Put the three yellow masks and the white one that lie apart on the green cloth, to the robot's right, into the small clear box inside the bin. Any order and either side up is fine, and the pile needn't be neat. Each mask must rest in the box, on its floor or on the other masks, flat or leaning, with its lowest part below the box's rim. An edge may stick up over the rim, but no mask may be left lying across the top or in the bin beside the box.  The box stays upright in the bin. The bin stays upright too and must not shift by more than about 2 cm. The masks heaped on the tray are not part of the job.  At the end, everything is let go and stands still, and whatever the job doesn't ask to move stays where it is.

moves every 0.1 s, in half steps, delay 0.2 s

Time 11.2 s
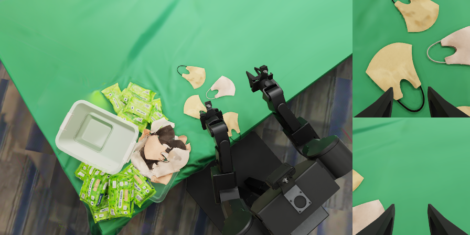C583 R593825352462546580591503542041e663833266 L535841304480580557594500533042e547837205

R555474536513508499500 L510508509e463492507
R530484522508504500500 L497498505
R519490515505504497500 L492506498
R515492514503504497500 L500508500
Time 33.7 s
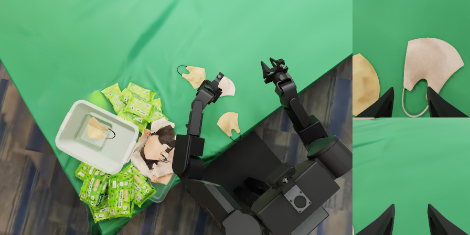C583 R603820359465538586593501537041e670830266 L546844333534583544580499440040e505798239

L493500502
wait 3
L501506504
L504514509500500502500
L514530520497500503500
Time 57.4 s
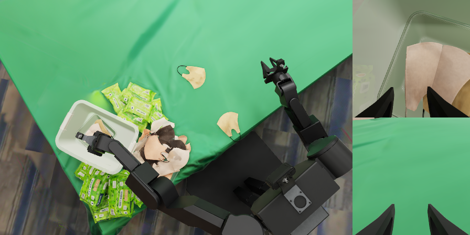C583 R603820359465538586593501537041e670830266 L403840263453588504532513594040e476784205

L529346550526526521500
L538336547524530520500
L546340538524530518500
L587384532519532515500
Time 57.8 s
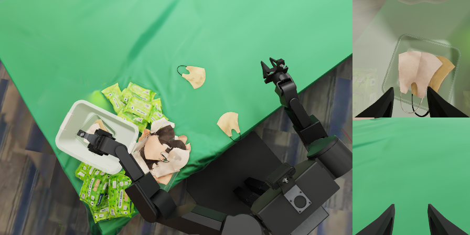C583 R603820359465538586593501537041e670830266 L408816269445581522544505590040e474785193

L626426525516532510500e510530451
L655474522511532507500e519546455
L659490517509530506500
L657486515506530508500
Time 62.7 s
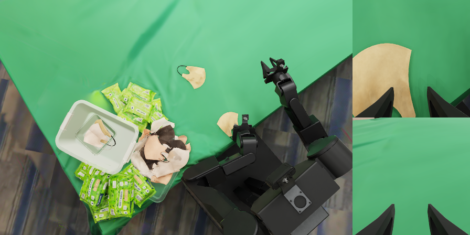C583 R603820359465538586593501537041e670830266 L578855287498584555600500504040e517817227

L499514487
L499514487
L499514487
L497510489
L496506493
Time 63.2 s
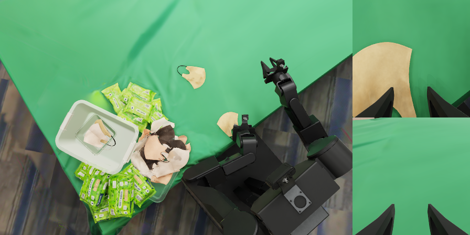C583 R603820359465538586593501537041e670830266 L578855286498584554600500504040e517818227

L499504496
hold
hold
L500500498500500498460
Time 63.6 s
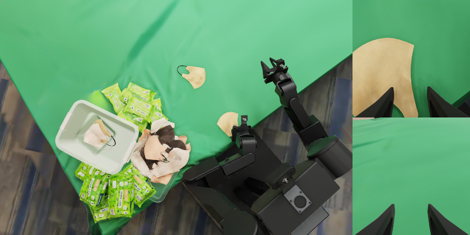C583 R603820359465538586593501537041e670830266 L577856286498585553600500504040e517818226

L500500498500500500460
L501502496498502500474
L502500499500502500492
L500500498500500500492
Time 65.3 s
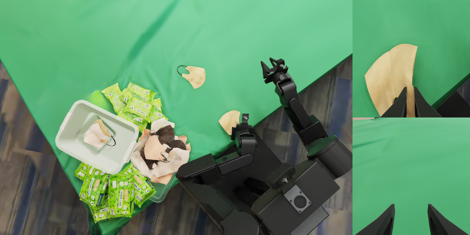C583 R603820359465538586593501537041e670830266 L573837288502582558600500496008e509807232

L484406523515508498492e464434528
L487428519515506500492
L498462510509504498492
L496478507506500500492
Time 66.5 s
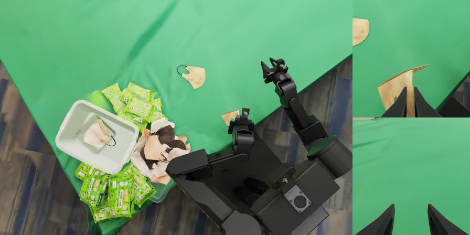C583 R603820359465538586593501537041e670830266 L569818293507575566599500490000e501795237

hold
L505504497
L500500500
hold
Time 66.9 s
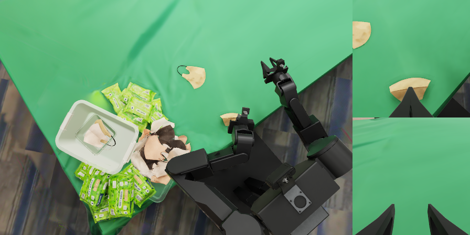C583 R603820359465538586593501537041e670830266 L569817294507574567599500490000e500794238

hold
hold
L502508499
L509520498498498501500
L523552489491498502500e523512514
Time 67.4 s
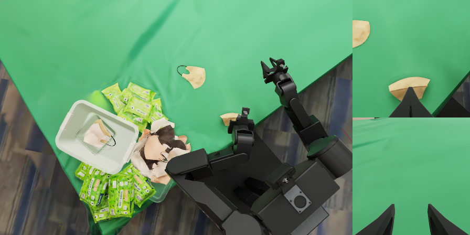C583 R603820359465538586593501537041e670830266 L569817294507574567599500490000e501795238

L534576488487498503500e536524513
L549602483481500503500
L551612484479498503500
L543614484481498503500
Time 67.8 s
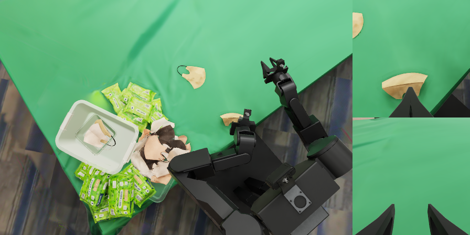C583 R603820359465538586593501537041e670830266 L575828292506578562599500489000e505798239

L534606488484496504500
L516596492487496503500
L509586498493498502500
L484560498495496503500
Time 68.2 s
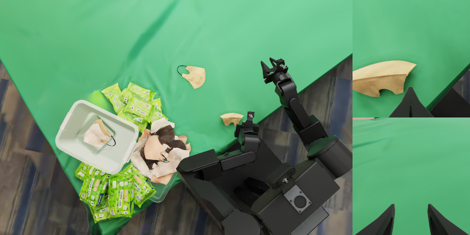C583 R603820359465538586593501537041e670830266 L582847289506583555599500489000e512808236

L470544495495496503500
L456526493
L457522483496496501500
L467516477496500499500
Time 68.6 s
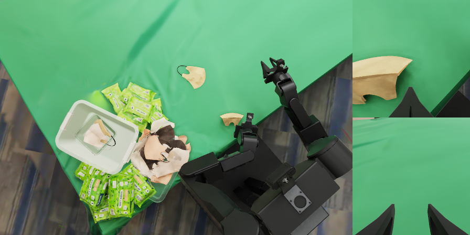C583 R603820359465538586593501537041e670830266 L579853288505583555599501489000e512812231

L474510473498502500500
L481508470498504500500
L483508469498506500500
L482504467498506500500
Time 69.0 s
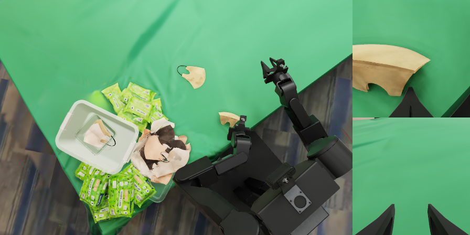C583 R603820359465538586593501537041e670830266 L573855285505584554599502487000e507811226

L482500465498508500500e472500462
L489478468498516500500e467488473
L492456475500520498500
L487436484505528497500
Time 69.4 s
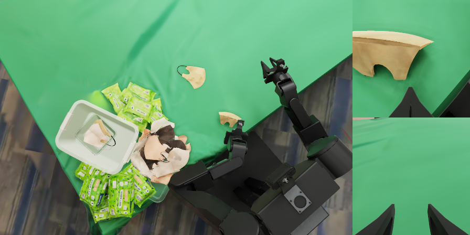C583 R603820359465538586593501537041e670830266 L571855278510585551598501479000e500808221

L472428487506534500500
L467444490508526500500
L475462494506516500500
L491484496502508500500
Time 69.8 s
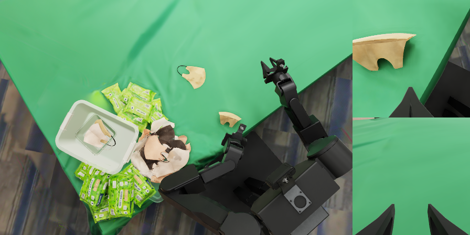C583 R603820359465538586593501537041e670830266 L569844275522584550592500460000e492802218

L494494500
L495498503
L495498503
L495498503
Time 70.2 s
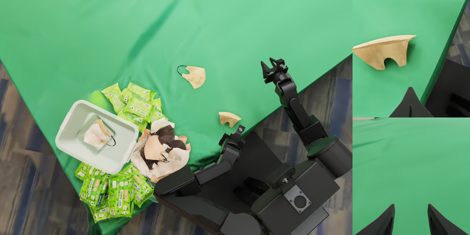C583 R603820359465538586593501537041e670830266 L567841274525583550589501454000e488797217

L497498503
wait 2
L498498510496498501540
L495498521491496504540
L492494549481492510540
L494494575472488512540
L492488597474486514526
L486494596471484516511
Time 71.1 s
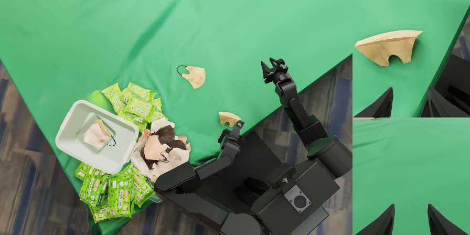C583 R603820359465538586593501537041e670830266 L566840279519591537591499458057e490793225

L487516575479486511500
L490534555488488507500
L493546521489484503500e520496526
L497548505493482502500e518502517
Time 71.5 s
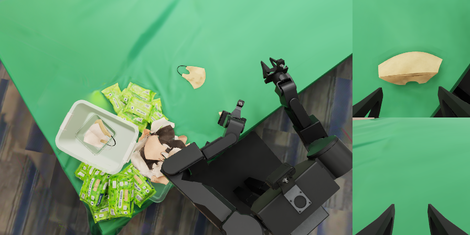C583 R603820359465538586593501537041e670830266 L564840294509596526594501465068e496788238

L506538500497478503500
L508532502498466501500
L513538497496464499500
L516542496496464499500
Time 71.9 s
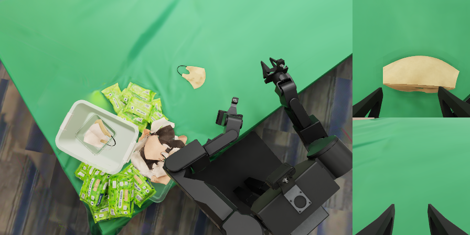C583 R603820359465538586593501537041e670830266 L561846295503597525599501485068e500790241

L510548494496474499500e533530508
L505558497496482501500e526528502
L493564496492488506500
L493570494492490506500
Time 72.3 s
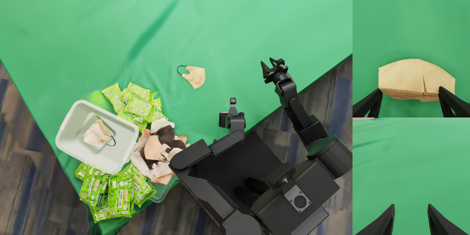C583 R603820359465538586593501537041e670830266 L564848295502596527600497502069e504794242

L491560494492492506500
L493550494492496506500
L497526489497502505500
L498502483502508507500
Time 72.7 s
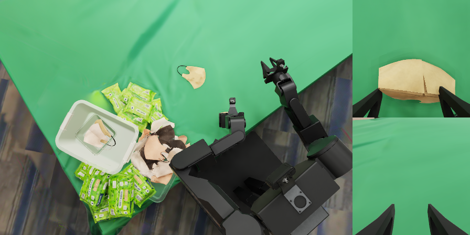C583 R603820359465538586593501537041e670830266 L564848295502596527600497504069e504794242

L511490466517522506500
L523484450529532501500
L530482437530534495500
L537484435529534493500
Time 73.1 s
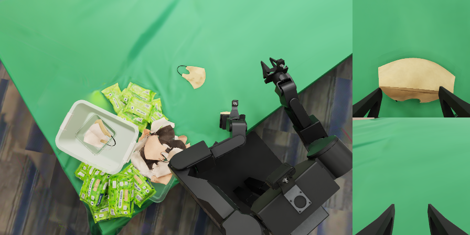C583 R603820359465538586593501537041e670830266 L565845292502592540600502492069e502794239

L534492447518526492500
L525496459510518494500
L513500481507508498500
L510506486
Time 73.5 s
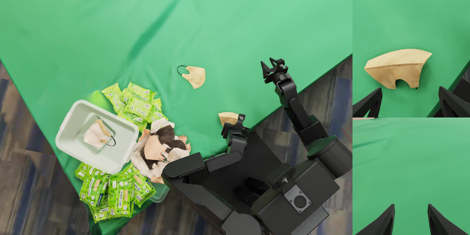C583 R603820359465538586593501537041e670830266 L570841285513583554597501474069e497795233

L506508491
L506508491
L506508491
L506508491
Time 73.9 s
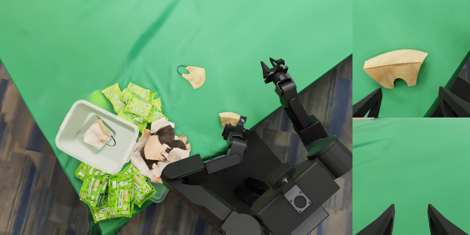C583 R603820359465538586593501537041e670830266 L570841284514583554596501473069e496796232

L506506493
L503504497
hold
hold
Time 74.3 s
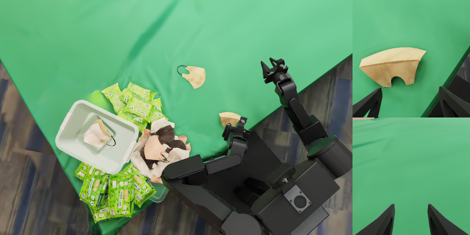C583 R603820359465538586593501537041e670830266 L571842283515583554596501473069e496796231

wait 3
L503500505495498505480
L503500511489496510480
L515496531485496517491
L513490549481492526500
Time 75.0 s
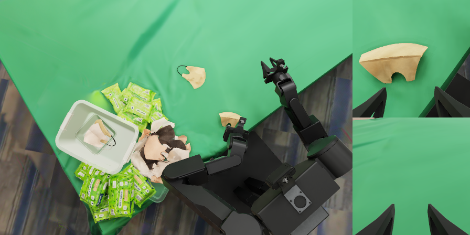C583 R603820359465538586593501537041e670830266 L571843281513586550597501474053e498796233

L513492557478488530500
L509496554476486529500
L503514544480486524500
L499524539487488519500e553460550
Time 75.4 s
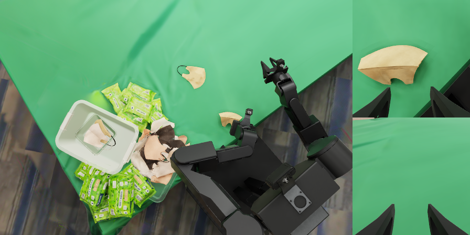C583 R603820359465538586593501537041e670830266 L575842287494594532597514479048e509787250

L490534522491492512500e530478528
L487522526504498509500
L480518516
L477518509
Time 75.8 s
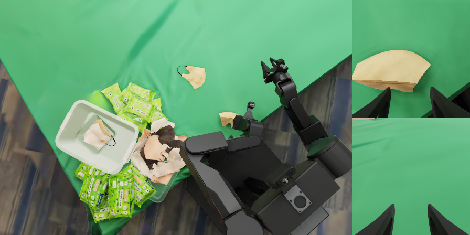C583 R603820359465538586593501537041e670830266 L574847291485595527596520483048e517783257

L474518506
L469518509
L471518509e485496494
L473518510e485496494
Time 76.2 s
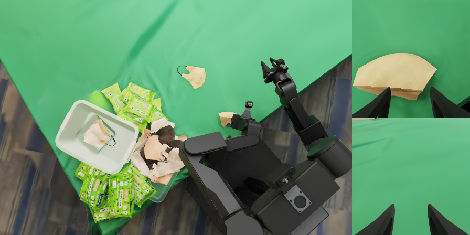C583 R603820359465538586593501537041e670830266 L572850292484595528596521482048e515784256

L471520509498496500500
L469524509499496498500
L472526505497492497500
L480522505497494497500
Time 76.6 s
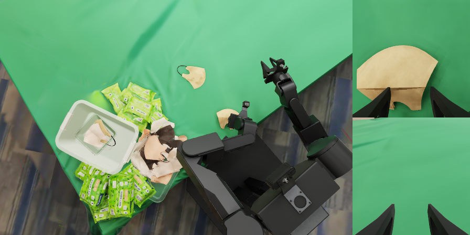C583 R603820359465538586593501537041e670830266 L569853293486595528596519481048e513785254

L486512507
L486506507498494500500
L488502507
L490502506
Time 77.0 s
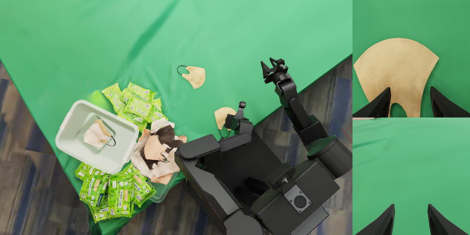C583 R603820359465538586593501537041e670830266 L567856293487595527597518481048e511787252

L490502506
L490502506
L492502506
L495500503
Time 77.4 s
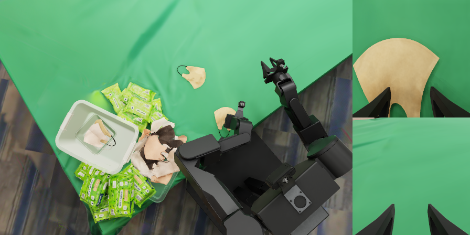C583 R603820359465538586593501537041e670830266 L567856293487596527597518482048e511787252

hold
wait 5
L500490500503500497493
L500482500503500495493
L493466494509496490500
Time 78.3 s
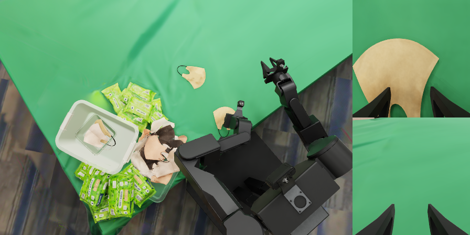C583 R603820359465538586593501537041e670830266 L566856294487596527597518484047e510787251

L492452490514492485500
L477462486520482486500
L469480482521476489500
L474500473520476486500
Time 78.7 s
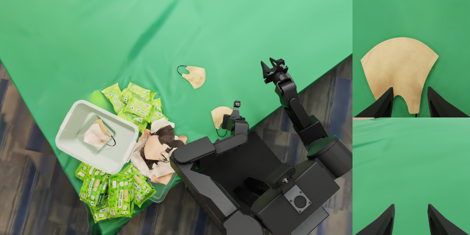C583 R603820359465538586593501537041e670830266 L560849294490593535599512496041e504789245

L478508472522478487500
L493504480513488491500
L498506485510492492500e497544456
L496504493516490494500e502550451
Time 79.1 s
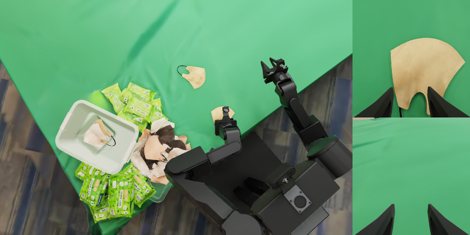C583 R603820359465538586593501537041e670830266 L553852289489589543599506514041e500796235

L493518480511486490500
L500518484505494495500
L507506498
L509506504
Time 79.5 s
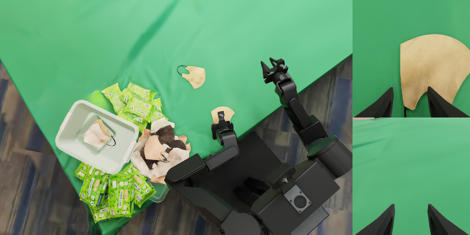C583 R603820359465538586593501537041e670830266 L551854288488586549598501522041e499803227

L508508500
L505514497e511522482
L502514500e509522482
L501518496
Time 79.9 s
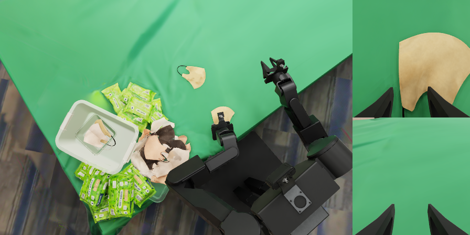C583 R603820359465538586593501537041e670830266 L551855289489585551598501521041e500805226

L499512496
L500506498
L500506498
L500506498
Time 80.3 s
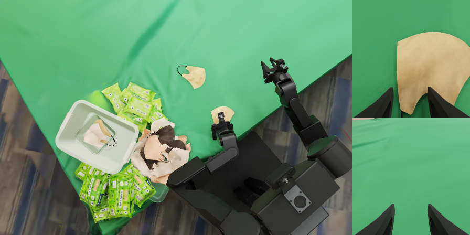C583 R603820359465538586593501537041e670830266 L552856289489585551598500521041e501808224

L500506498
L501506496
L500504498
L500504498
L500504498
L500504498
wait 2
L498496500
L496490499
L490490500
L485490500
L482490500
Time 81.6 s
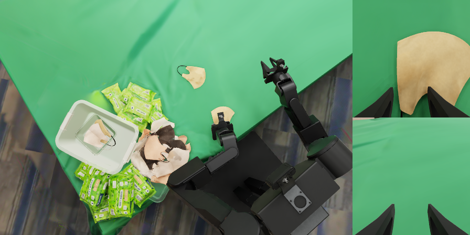C583 R603820359465538586593501537041e670830266 L551856289489585551598500521041e501808223

L484498498
L484504498
L484504498
L486502499e497506487
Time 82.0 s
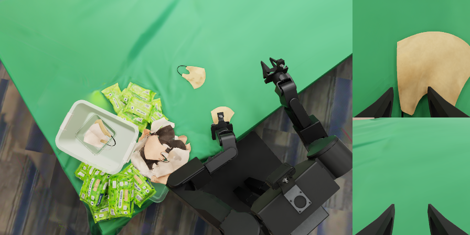C583 R603820359465538586593501537041e670830266 L551857289490585552598500519041e500808222

L486502499e497504489
L486504499
L486502499
L486502499
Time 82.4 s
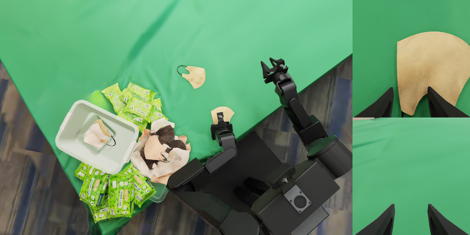C583 R603820359465538586593501537041e670830266 L551857289490585552598499519041e500809221

L486502499
L486502499
L488502499
L488502499
L488502499
L488502499
L490502498
L492502498
L492500500
L492500500
L492500500
L492502498
L492502498
L494500499
L494500500
L494500500
L494500499
L494502499
L494502499
L494500500
L494500500500498500460
L494500500500498500460
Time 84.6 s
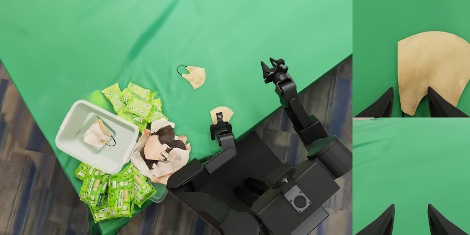C583 R603820359465538586593501537041e670830266 L550857289490585552598500520041e500809221

L497504497500500502472
L509502496498502500492
L511502497498502500492
L511500497498504500492
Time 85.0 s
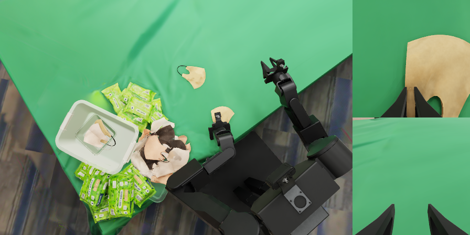C583 R603820359465538586593501537041e670830266 L548856289488585552598500522008e499808220

L511500497
L511500499
L511500499
L511500499
